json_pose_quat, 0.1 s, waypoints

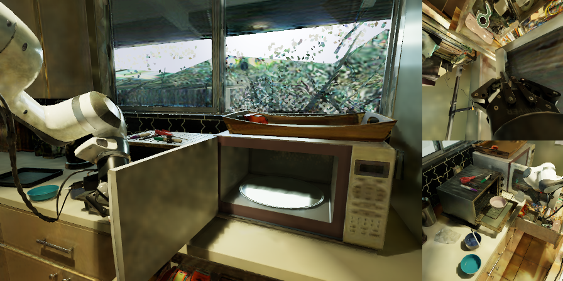R 354 -197 157, -43 -58 -70, 78 -62 3, 10. Camera 32 -610 437, 86 48 -18, 49 -87 -1
{"arm": {"position": [0.354, -0.197, 0.157], "rotation": [0.183, 0.833, 0.393, -0.345], "gripper": 0.010}}

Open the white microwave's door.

{"arm": {"position": [0.356, -0.184, 0.160], "rotation": [0.157, 0.840, 0.394, -0.339], "gripper": 0.000}}
